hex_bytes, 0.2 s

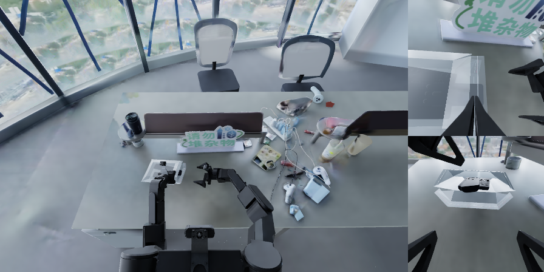R -45 1131 580, -95 27 18, 18 -1 98, 99. L -182 1079 569, 39 55 74, 91 -37 -21, 1. Camera 1211, 0 79 62, 100 0 0

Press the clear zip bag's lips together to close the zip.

8037FA7FE8008008000138C37B977E76980472CFFF
